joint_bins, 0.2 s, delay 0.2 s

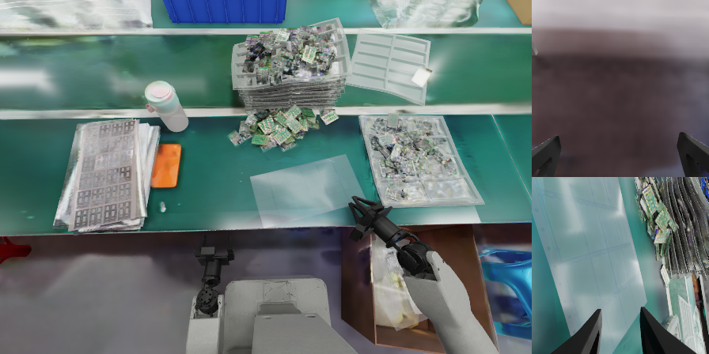R joints 25 -47 -10 139 24 -12 37, 447 -229 62, 79 47 -40, 51 -13 85, 29. L joints -44 2 3 -132 5 20 1, 364 236 -128, 93 -2 -38, -1 -100 3, 89. Camera 294 72 715, 35 -3 -94, -3 -100 2

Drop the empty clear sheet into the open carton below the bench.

112 121 145 125 140 127 133 84 128 128 128 128 128 128 128 253
